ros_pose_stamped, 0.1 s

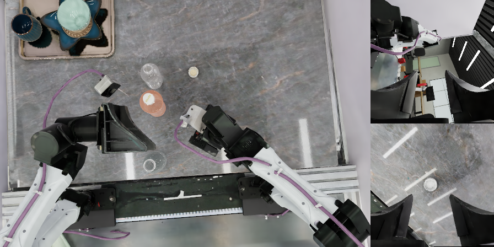R 193 -125 66, 25 38 -89, 84 -54 1, 74. L 173 42 359, -4 -99 16, -4 16 99, 54. Camera 171 -45 931, 6 0 -100, -8 -100 -1
right_pose: {position: {x: 0.1928, y: -0.1254, z: 0.0662}, orientation: {x: -0.854, y: -0.465, z: -0.206, w: 0.108}}
right_gripper: {position: 0.0739}
left_pose: {position: {x: 0.1730, y: 0.0423, z: 0.3588}, orientation: {x: 0.649, y: -0.029, z: -0.001, w: 0.761}}
left_gripper: {position: 0.0536}

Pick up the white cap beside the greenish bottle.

right_pose: {position: {x: 0.1957, y: -0.1144, z: 0.0711}, orientation: {x: -0.842, y: -0.475, z: -0.220, w: 0.130}}
right_gripper: {position: 0.0744}
left_pose: {position: {x: 0.1800, y: 0.0366, z: 0.3492}, orientation: {x: 0.647, y: 0.007, z: -0.008, w: 0.762}}
left_gripper: {position: 0.0544}
